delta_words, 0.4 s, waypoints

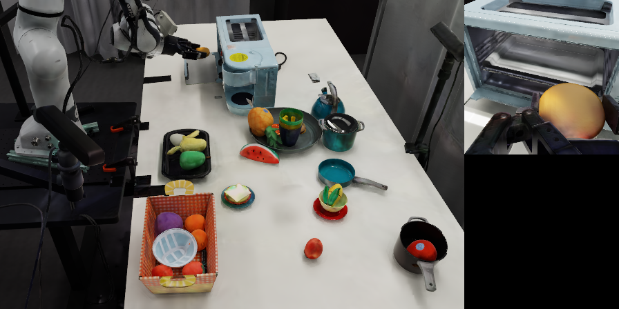R -117 806 1587, 86 35 37, 39 1 -92, 67. Camera 962, 0 64 77, 100 0 0

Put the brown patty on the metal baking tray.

R left 2 down 3 away 21 ccw 2 close 40
